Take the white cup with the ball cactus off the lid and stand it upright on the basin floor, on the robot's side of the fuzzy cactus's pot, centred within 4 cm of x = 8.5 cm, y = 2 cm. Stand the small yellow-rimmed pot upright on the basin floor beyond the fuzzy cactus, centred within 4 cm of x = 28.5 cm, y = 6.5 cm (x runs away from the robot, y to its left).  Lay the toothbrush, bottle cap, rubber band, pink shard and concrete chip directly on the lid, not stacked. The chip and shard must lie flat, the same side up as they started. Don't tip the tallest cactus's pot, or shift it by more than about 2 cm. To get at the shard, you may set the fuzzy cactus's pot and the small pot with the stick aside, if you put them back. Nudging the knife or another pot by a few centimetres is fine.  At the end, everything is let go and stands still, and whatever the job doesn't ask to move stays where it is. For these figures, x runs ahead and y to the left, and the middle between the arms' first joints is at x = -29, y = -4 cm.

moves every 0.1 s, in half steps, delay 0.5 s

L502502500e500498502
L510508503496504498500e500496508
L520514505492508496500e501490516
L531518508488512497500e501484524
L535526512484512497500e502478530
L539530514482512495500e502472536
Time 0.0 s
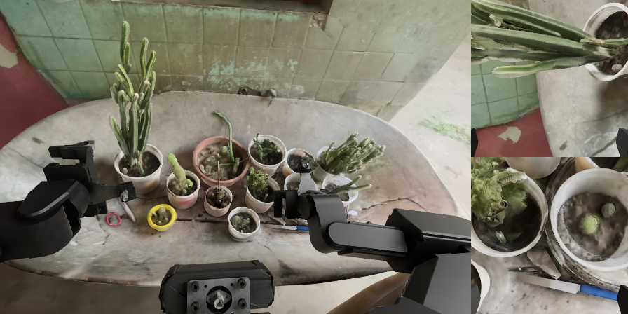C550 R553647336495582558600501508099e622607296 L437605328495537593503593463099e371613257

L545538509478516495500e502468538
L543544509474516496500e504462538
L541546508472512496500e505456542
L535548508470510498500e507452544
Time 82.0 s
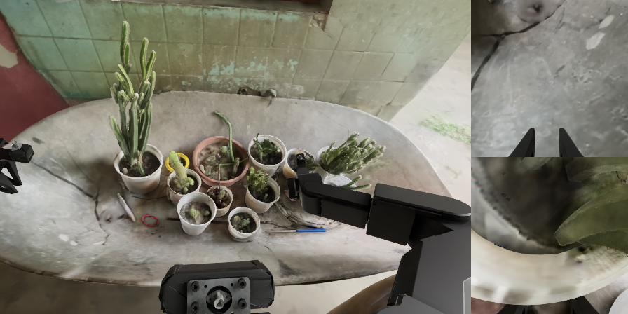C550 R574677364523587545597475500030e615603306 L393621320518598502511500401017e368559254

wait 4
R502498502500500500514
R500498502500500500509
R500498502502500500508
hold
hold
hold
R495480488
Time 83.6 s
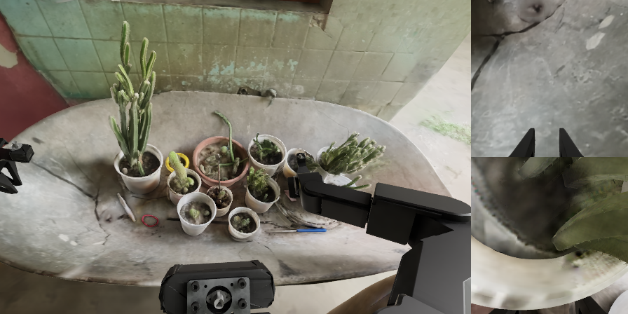C550 R574676365523587545597475499037e615602306 L393621320518598502511500401017e368559254

R403442418493452510495
R391452425491442513495
R383458427489438513494
R379460427489438513500
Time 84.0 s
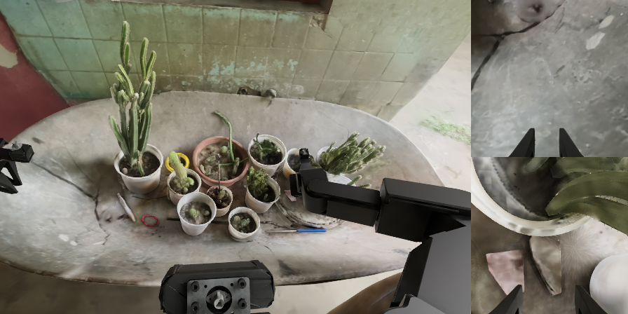C550 R571664358523587544597475499037e617596306 L393621320518598502511500401017e368559254

R372458432489436513495
R366456432487436513500
R366462444489444509500e433506552
R365470452490452507500e412512564
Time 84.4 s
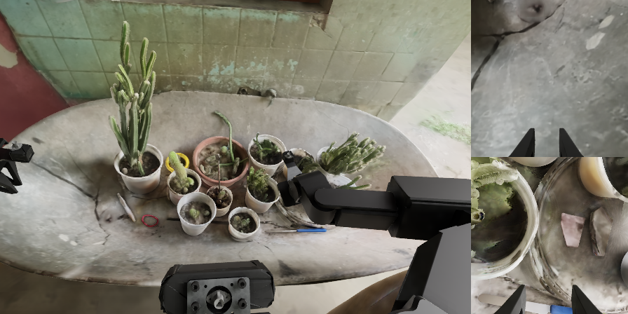C550 R552653344502590543593483531032e617589306 L393621320518598502511500401017e368559254

R354484465494462506500
R358496477496472502500
R355498491500480502500
R356502497500484500500
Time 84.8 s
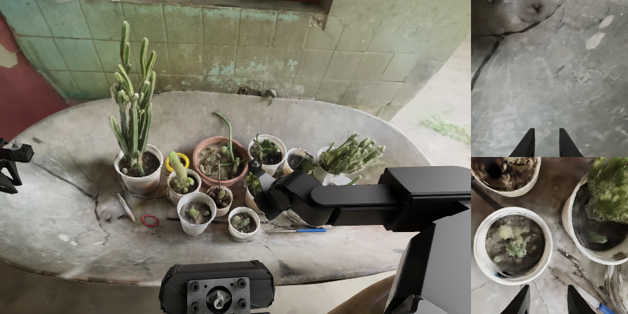C550 R529646330480594529573495569027e610587312 L393621320518598502511500401017e368559254

R356506499500486500500
R358510499500488500500
R364530502492494498500
R370550508486500497500e372526500
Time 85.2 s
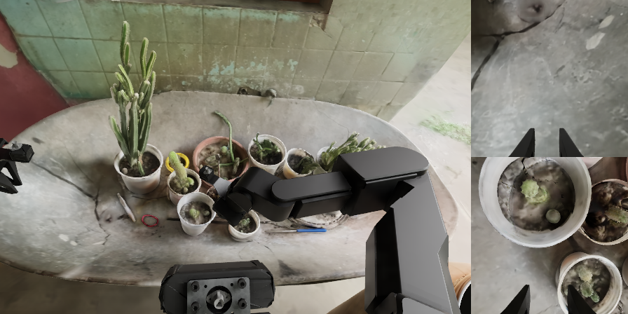C550 R501643323471594518553500585027e589589325 L393621320518598502511500401017e368559254

R399578518476514495500e403552490
R429596524472524494500
R461588520474524496500
R473562514482516499500
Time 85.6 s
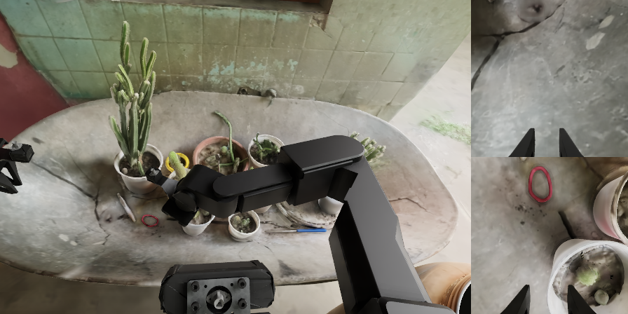C550 R473644321469594515544500590027e562592332 L393621320518598502511500401017e368559254

R482526505492508500500
R488510499
R491504489
R493504488
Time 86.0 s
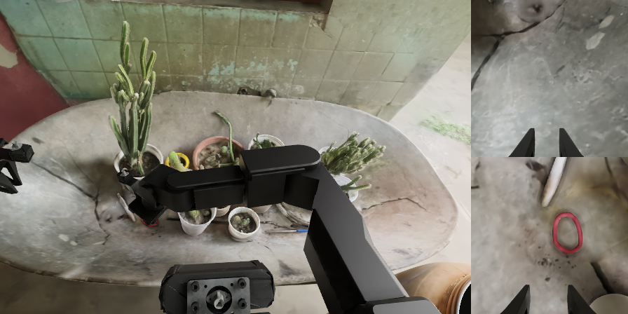C550 R455658324472596503551513585027e544599331 L393621320518598502511500401017e368559254

R491504489
R491504489
R493504490
R500504496
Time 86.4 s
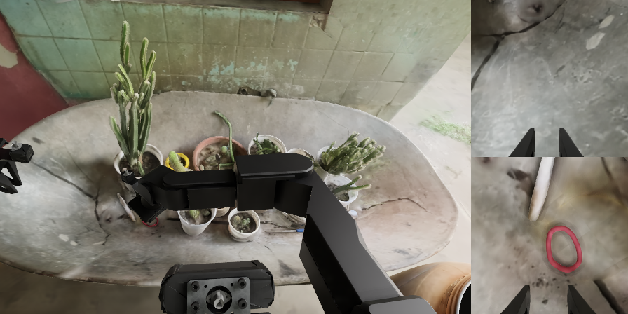C550 R453662327472596500555516582027e542604329 L393621320518598502511500401017e368559254

hold
hold
hold
R498514502502492500500
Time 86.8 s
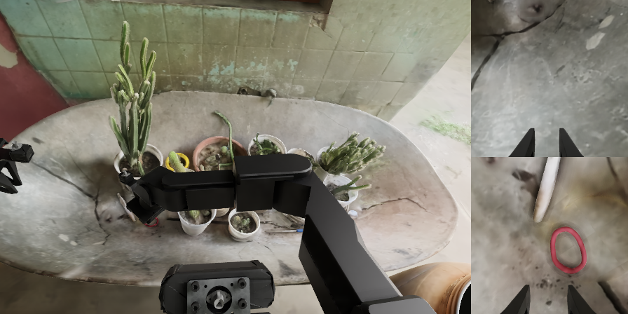C550 R452663326472596499555517582027e541604329 L393621320518598502511500401017e368559254

R494526504506486502500
R495542508512482499494
R495552508516476497494
R494546506512480497500
R496536508510486499500
R498520508508492500500
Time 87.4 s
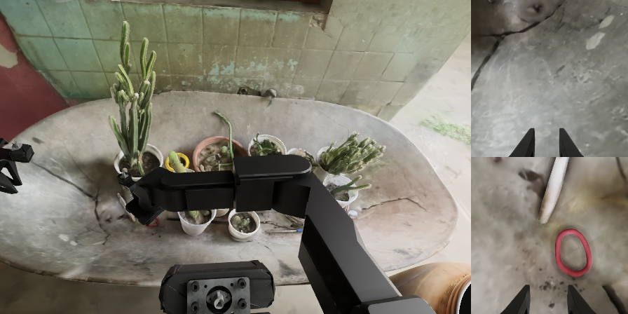C550 R451664325471596498552518584027e541605329 L393621320518598502511500401017e368559254

R502510504
hold
hold
R500506500
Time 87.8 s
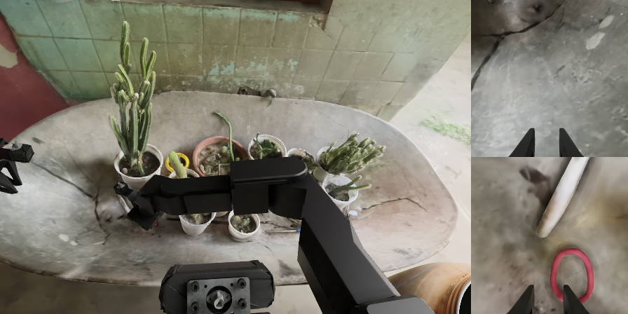C550 R449671326470595501539512591021e539606328 L393621320518598502511500401017e368559254

R500508500
R500510500
R500512500
R500512498
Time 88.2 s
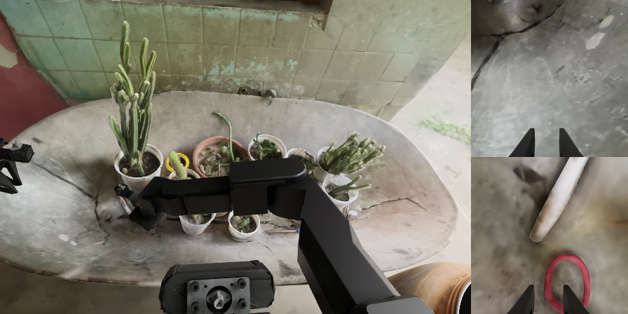C550 R450673327470595502538510592021e539607328 L393621320518598502511500401017e368559254

R500510498
R502508500
R502508500e504516496
R504510500e506516496
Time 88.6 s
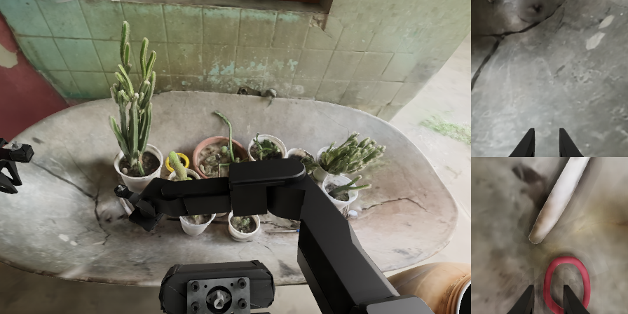C550 R450674327470595502537509592021e538607328 L393621320518598502511500401017e368559254

R504512496
R506510498
R506510498
R506510498498500500479
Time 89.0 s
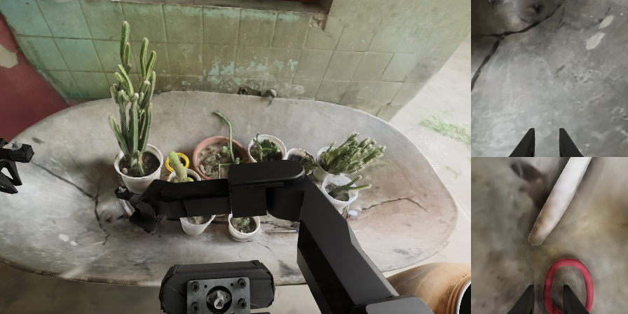C550 R449676327470595503537509593021e538608328 L393621320518598502511500401017e368559254

R506510498498500500479
R508510498498502498492
R506508496
R504508496
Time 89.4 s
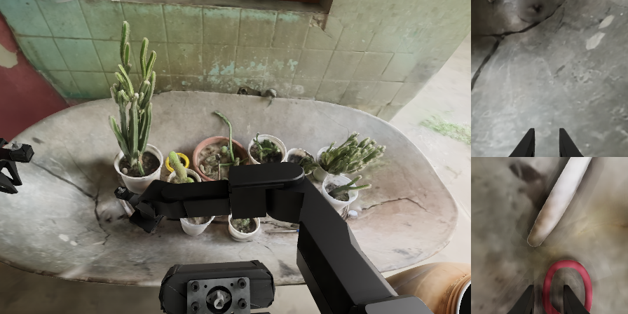C550 R449676327470595503537508593021e538609327 L393621320518598502511500401017e368559254

R506508496
R506508496
R506508496
R506508496
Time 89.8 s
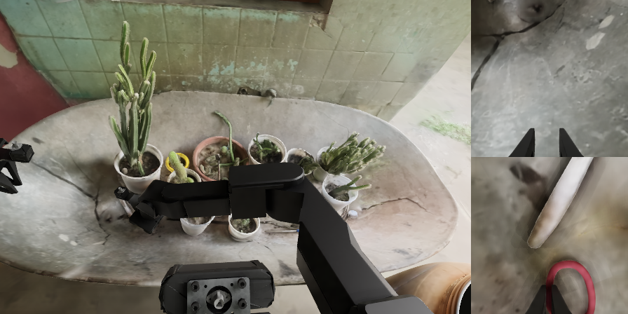C550 R449676327470595503537508593004e538609327 L393621320518598502511500401017e368559254

R506508496
R506508496
R504508496
R504508496
R506508496
R506482494
R502456492
R503422490502498502497
R508394496506500506497
R538374494514502507497
R571374488518504505497
R607396487514504501497
R624414492510506499497
R644446501506510496497
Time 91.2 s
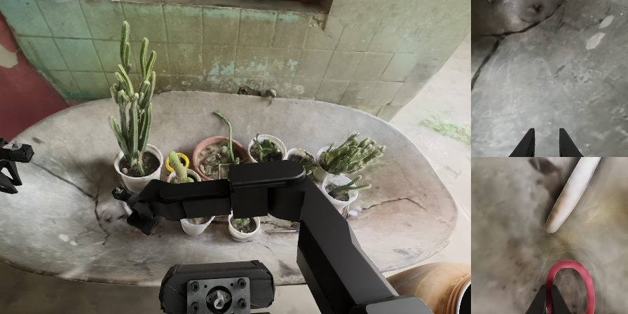C550 R450669324472596502538509592004e540606328 L393621320518598502511500401017e368559254

R649462507502510494497
R651472511500512492497
R651474513498516492497e638438467
R651480513500516492497e636434456
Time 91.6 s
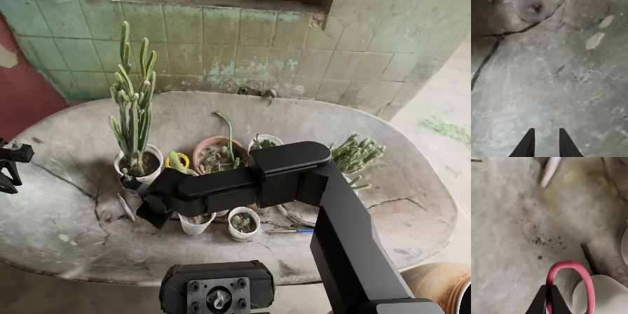C550 R465650321472596511543502590004e552595331 L393621320518598502511500401017e368559254

R653484519503516490497
R651508515501522490497
R649522519503526490497
R644534521507524492497
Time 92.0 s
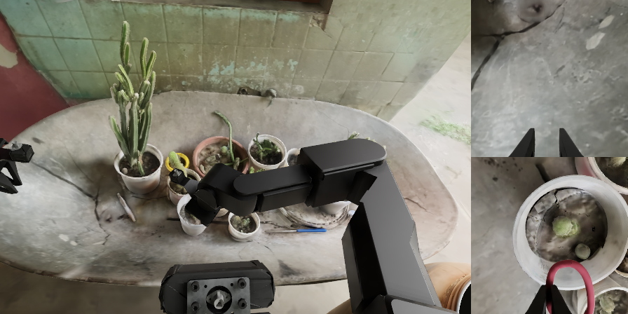C550 R494646322479597511551502586004e578590329 L393621320518598502511500401017e368559254

R644542521509526491497
R645554515505530488497e583496421
R643556517503530488497e571496423
R634554532505526490497
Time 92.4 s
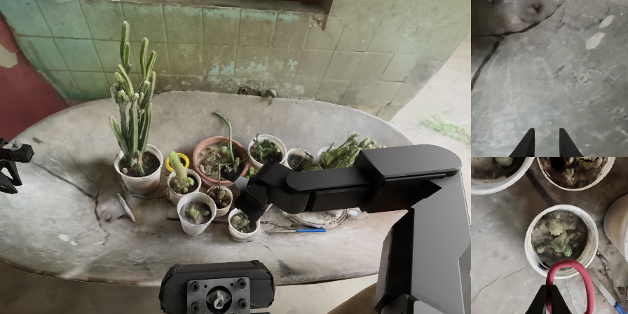C550 R523647325487598512562498578004e603582318 L393621320518598502511500401017e368559254

R629556538505528490497
R595558550505520492497
R566558560506510496497
R540552566506506496497
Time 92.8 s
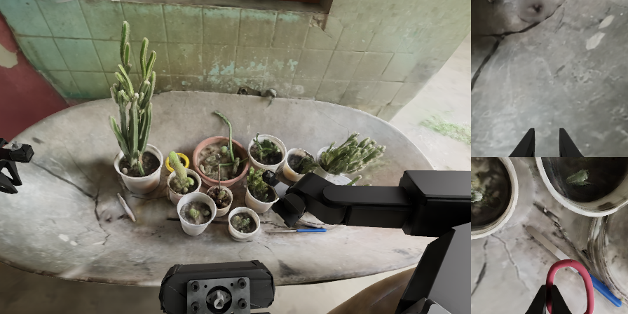C550 R550656329496598519574490567004e620582303 L393621320518598502511500401017e368559254

R524548563506502498497
R501532544
R501520524
R503512514
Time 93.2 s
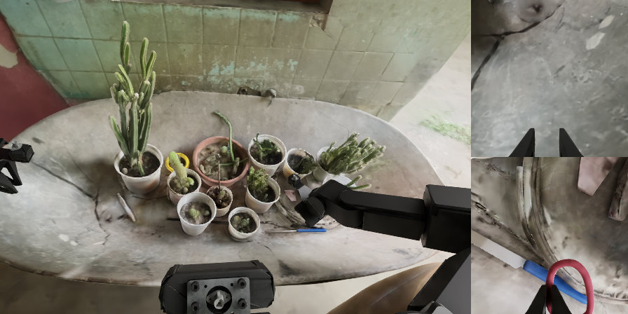C550 R569668336502598522581486557004e627583295 L393621320518598502511500401017e368559254

R498514508
R496508506
R496502504
R494496506
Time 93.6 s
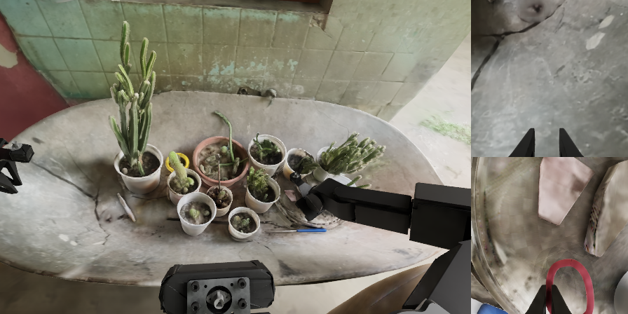C550 R573677345503597524581484556004e625587298 L393621320518598502511500401017e368559254

R494496506
R494496506
R494496506
R496496506
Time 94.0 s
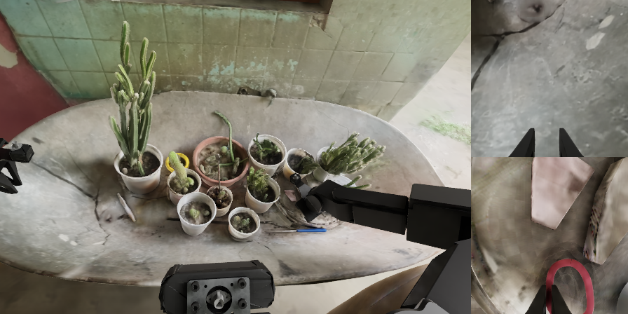C550 R574679345503597524582484555004e624588299 L393621320518598502511500401017e368559254

R498496506
R500496506
R500496504
R500498502
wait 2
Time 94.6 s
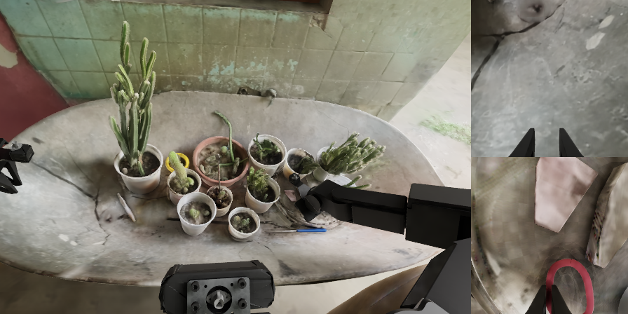C550 R573679345503597524581484556004e624588299 L393621320518598502511500401017e368559254

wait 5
R500498502500500500514
R500498502500500500513
R500498500500500500510
hold
hold
hold
R500476494
R499452488
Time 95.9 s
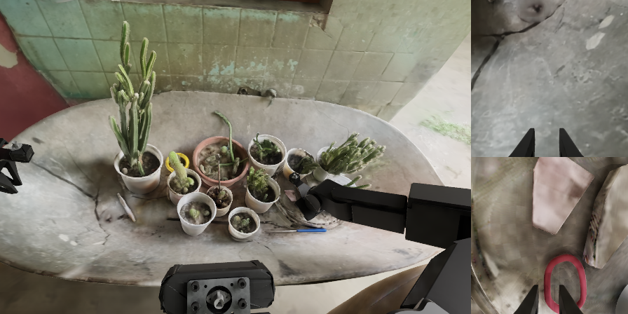C550 R573679346503597525581483556015e624588299 L393621320518598502511500401017e368559254

R502430472
R517424451
R502426436502500504500
R478432431502494506500
R424438443501484512500
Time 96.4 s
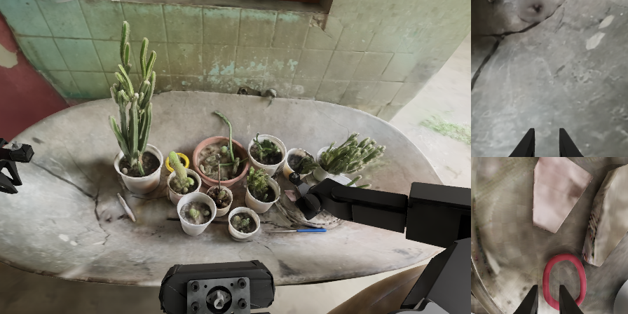C550 R572677346503597524581483557015e625587298 L393621320518598502511500401017e368559254

R389442457503480516500
R364446468501474518507
R350452469499468520507
R358454475499472518507
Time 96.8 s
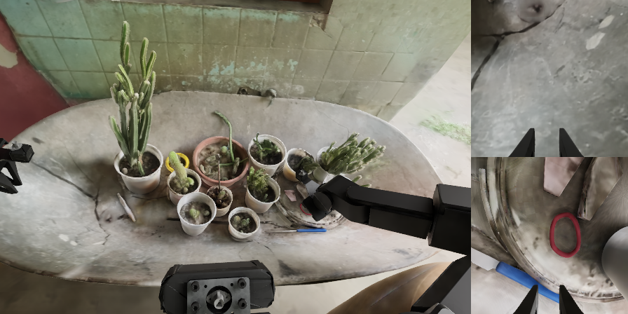C550 R572664337503597524581483557015e629581293 L393621320518598502511500401017e368559254

R364454474499476516500
R358460477499474516505e415522577
R358464477499474514500e404524576
R358482479497480510500
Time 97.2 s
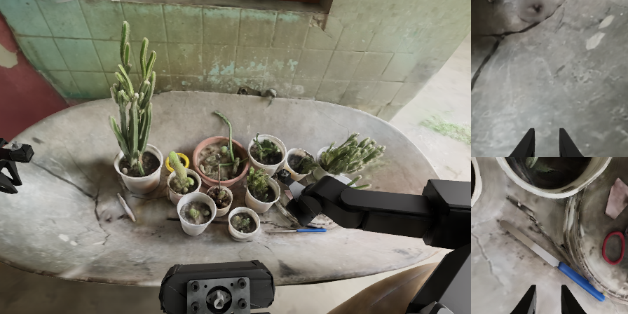C550 R552653330491596525574489567019e625580298 L393621320518598502511500401017e368559254

R360498477494480506500
R361508484494484502500
R365512490494488500500
R363514492494488500500
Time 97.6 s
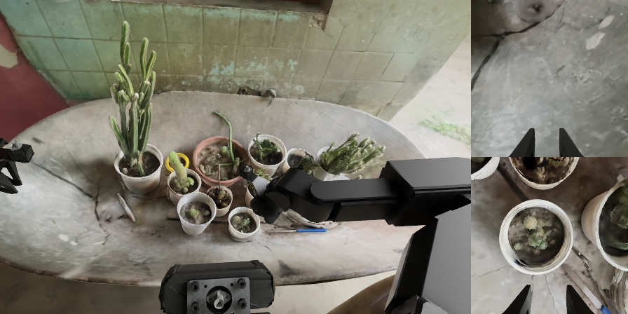C550 R524644327477594524562495578026e608582314 L393621320518598502511500401017e368559254

R363516494496490500500
R364526500496496506500
R364536504497502512500
R381562519501518524500
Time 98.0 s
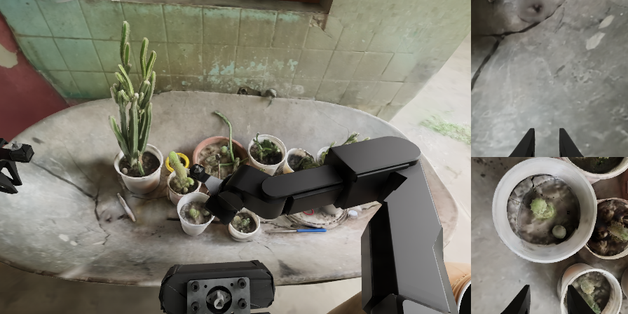C550 R496642323470593520550498587026e583585327 L393621320518598502511500401017e368559254

R388576533506530534500
R417590525502532530500
R429586526506532530500
R453564519505524522500e470594464
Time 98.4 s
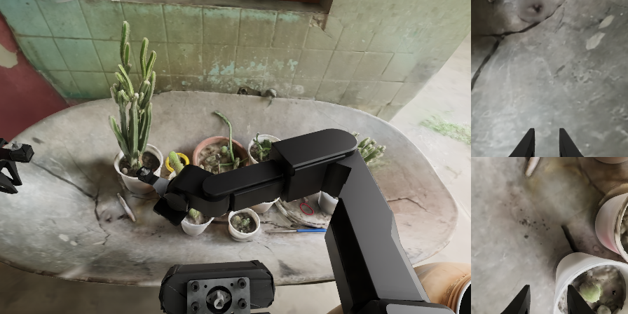C550 R468644322466592517544499590026e557590332 L393621320518598502511500401017e368559254

R473552512501518512500
R488524507500510506500
R496510504
R500504500
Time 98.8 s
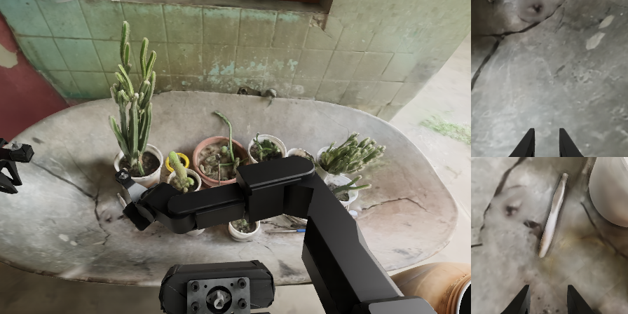C550 R446656328448580532558505581026e543607328 L393621320518598502511500401017e368559254

R500504500
R500504498
R500504498
R500504498
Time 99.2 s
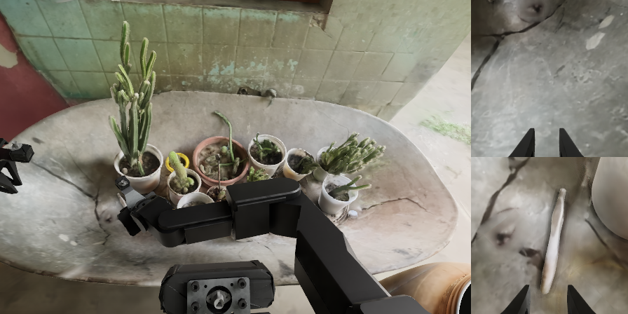C550 R441663330446574539565507576026e538619324 L393621320518598502511500401017e368559254

R500504498
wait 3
R489516509
R477530519
R475540524
R478540525
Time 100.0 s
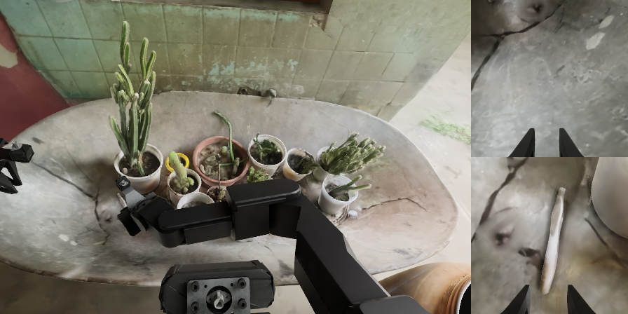C550 R441663330446574539565508576026e538619323 L393621320518598502511500401017e368559254

R489526517
R500512508
R502508500
R502514498
R502518498
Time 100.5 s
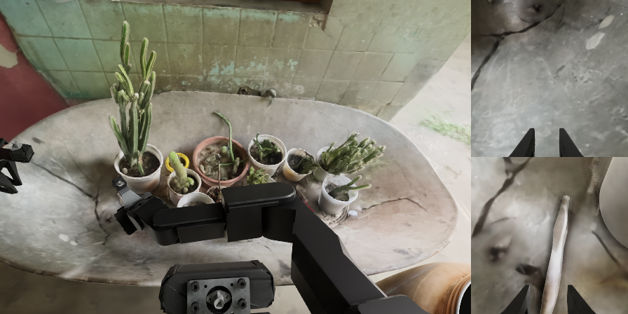C550 R436668333445573540564508576026e535621322 L393621320518598502511500401017e368559254

R504518498
R504514498
R504512498
R502510498
